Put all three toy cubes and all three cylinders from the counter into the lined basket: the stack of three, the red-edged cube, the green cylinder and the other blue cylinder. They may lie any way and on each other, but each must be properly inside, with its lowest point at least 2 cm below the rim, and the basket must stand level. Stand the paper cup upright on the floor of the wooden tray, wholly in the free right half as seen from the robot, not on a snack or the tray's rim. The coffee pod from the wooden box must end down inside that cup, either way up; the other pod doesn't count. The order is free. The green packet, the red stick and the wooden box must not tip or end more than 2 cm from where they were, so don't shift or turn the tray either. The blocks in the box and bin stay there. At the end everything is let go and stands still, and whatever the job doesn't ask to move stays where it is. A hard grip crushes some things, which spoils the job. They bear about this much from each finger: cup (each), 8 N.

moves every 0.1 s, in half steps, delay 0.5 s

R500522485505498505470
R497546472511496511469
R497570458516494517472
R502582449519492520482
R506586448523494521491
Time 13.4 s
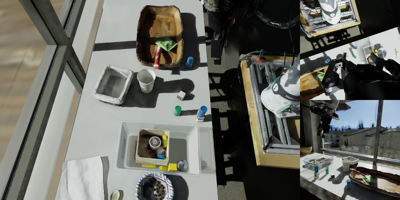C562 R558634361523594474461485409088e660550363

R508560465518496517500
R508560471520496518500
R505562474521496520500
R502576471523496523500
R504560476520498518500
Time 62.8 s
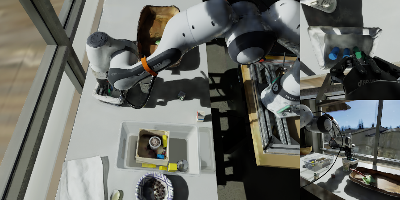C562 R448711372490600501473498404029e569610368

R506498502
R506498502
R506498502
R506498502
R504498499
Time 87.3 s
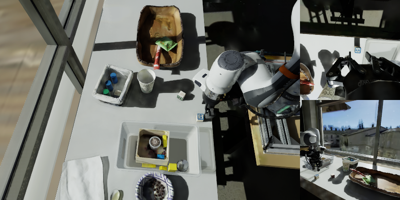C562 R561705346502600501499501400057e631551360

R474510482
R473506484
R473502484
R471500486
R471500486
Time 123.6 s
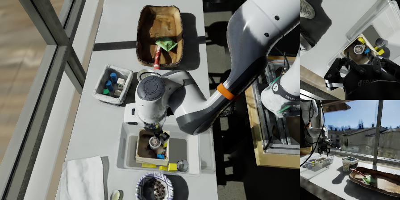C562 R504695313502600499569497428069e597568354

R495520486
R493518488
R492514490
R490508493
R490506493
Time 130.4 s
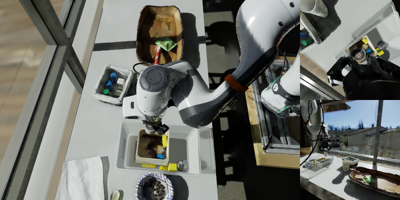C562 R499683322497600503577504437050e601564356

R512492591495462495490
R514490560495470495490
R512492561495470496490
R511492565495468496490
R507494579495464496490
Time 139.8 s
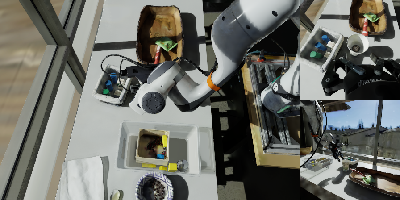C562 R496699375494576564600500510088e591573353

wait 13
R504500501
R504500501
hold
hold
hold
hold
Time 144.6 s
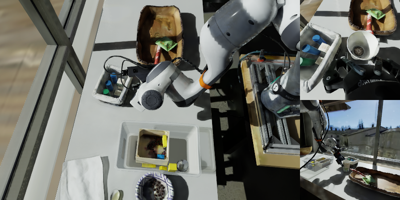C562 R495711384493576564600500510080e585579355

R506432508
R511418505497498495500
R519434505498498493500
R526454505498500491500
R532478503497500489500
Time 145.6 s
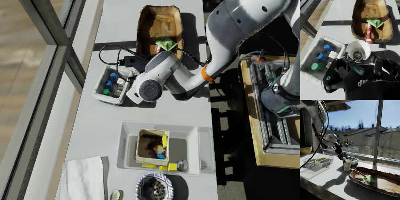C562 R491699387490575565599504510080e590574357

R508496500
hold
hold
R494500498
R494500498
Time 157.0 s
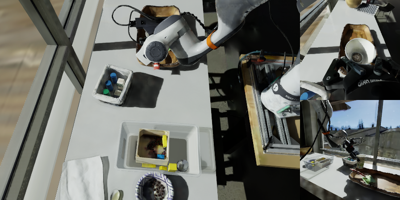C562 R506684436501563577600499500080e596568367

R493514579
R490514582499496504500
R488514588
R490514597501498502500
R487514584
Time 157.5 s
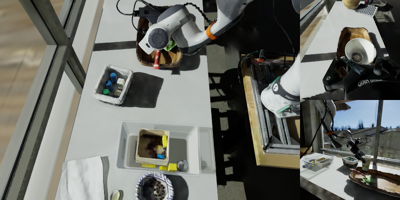C562 R510684448503564577600498497080e596568371

R487514586
R486516589501496502500
R489514599
R487514584
R488518588499496504500
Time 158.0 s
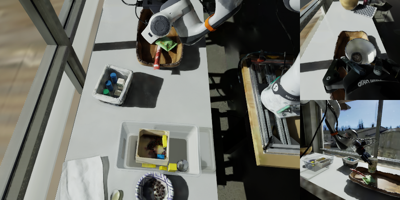C562 R513685464505564576600498494080e595570377

R489520590501498504500
R491522601
R489522584
R489542578499496502500
R487558571
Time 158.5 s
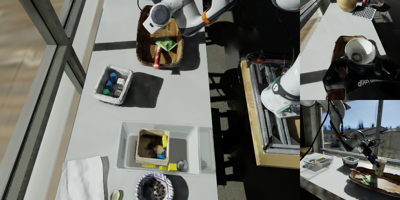C562 R516685478507564576600499493080e593573382

R486568567499498502500
R484564558
R481562545
R479558531499496504500
R480554521498496506500
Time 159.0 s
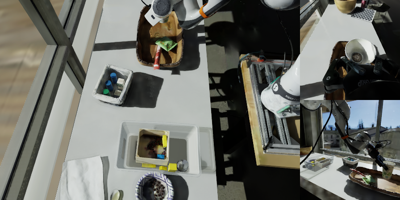C562 R518689491508564577600499491080e590578387

R481550517498496506500
R481542516498498508500
R484538514500498508500
R484536514500498508500
R484536512500498508500
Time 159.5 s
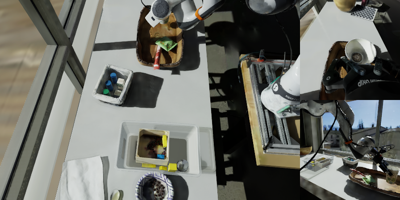C562 R518696496509563577600497491080e587584391

R484538512500498508500
R484534512500498508500
R486530513500498508500
R486524513500498508500
R486520513500498508500
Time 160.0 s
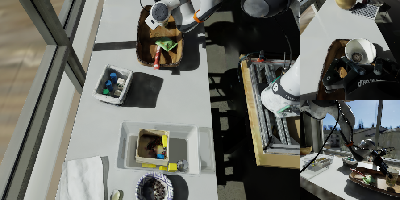C562 R518701497509564577600496492080e585587392

R487518511500498508500
R487516511500498508500
R487518511500498508500
R489516511500498506500
R493512510
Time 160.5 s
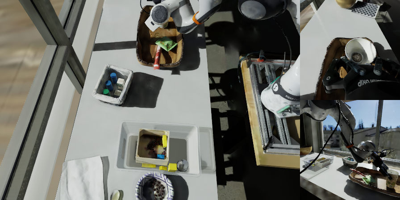C562 R518703497509564577600496492080e584589392

R495506505
R496500501
R497498497
R499496496
R501498496
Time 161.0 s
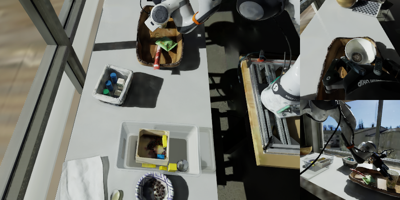C562 R516705498506564576600500492080e584590393

R502498494
R502498494
R502498494
R503498497
R503498497
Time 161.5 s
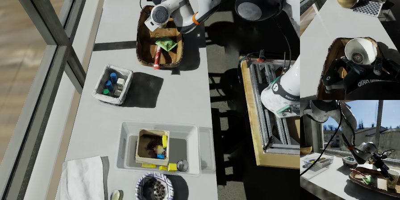C562 R516705499506564577600500493080e583591393

R505498497
R505498497
R505498497
R505498497
R505498497
R505498497
R505498497
R504498499500500500508
R502498499500500500508
R502498499500500500506
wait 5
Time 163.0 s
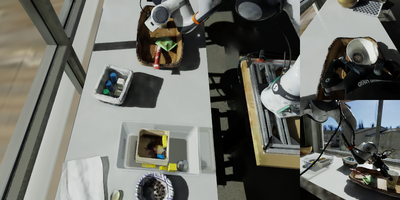C562 R516705498506564577600500493088e584590393

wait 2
R497498489
R496496476
R496488463
R498482456
R500464446
R502448440
R506430441
R507416446
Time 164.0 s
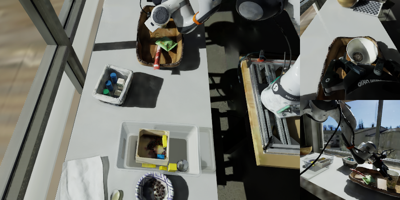C562 R515705496505564576600500493088e584589392

R511410461
R515410477
R518438488
R518466495498502493500
R516490496496502493500
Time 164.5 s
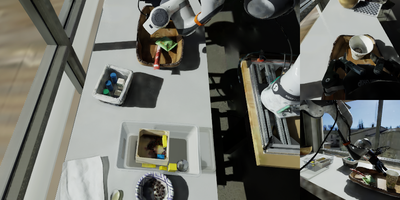C562 R513695485504564577600502494088e587582387

R511502497496502493500
R507504498496502493500
R506502500496502493500
hold
hold
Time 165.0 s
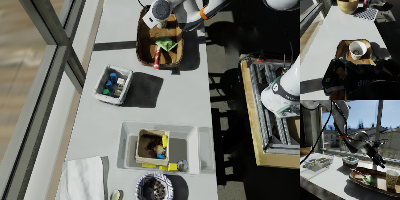C562 R514685483504563578600503493088e592575384

R497496503
R495496505
R495496505
R495498503
R497500503
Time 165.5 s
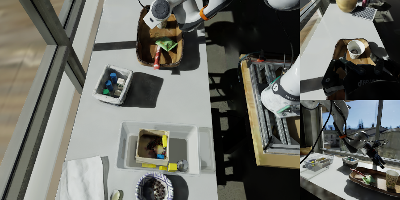C562 R515686483507564576600499492088e592575384

hold
hold
R499504502
R499504502
R499504502
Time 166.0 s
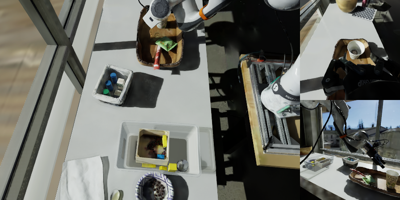C562 R515685483507564576600499492088e592575384

R499504502
hold
hold
hold
hold
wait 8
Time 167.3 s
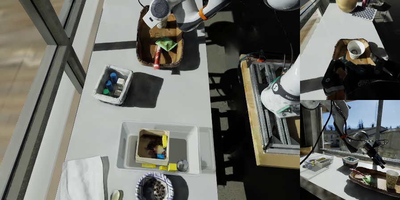C562 R515686483507564576600499492088e592575384

hold
hold
hold
hold
hold
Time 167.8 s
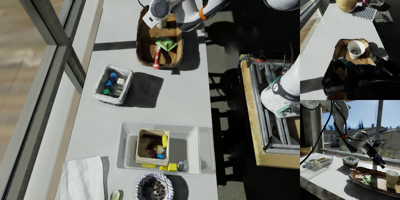C562 R515686483507564576600499492088e592575384

hold
hold
hold
hold
hold
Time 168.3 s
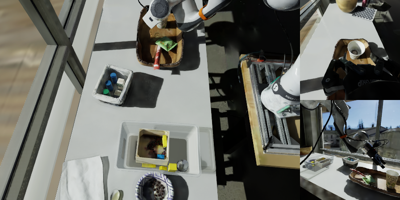C562 R515686483507564576600499492088e592575384

done
